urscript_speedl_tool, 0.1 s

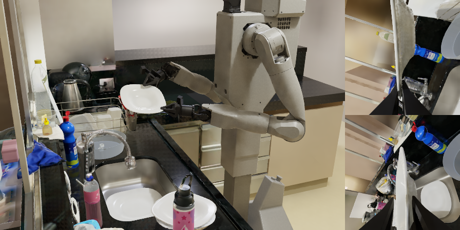R -148 519 1861, -61 24 -75, -23 86 46, 27. L -49 598 1728, -99 -12 -5, -12 95 30, 4. Base. Camera 1025, 0 34 94, 100 0 0

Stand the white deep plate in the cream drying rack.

speedl(in_tool([0.000, 0.000, 0.000, 0.00, 0.00, 0.00]), a=5) # right
rq_move(185) # right
speedl(in_tool([0.000, 0.000, 0.000, 0.00, 0.00, 0.00]), a=5) # left
rq_move(255) # left
set_base([0.000, 0.000, 0.00])
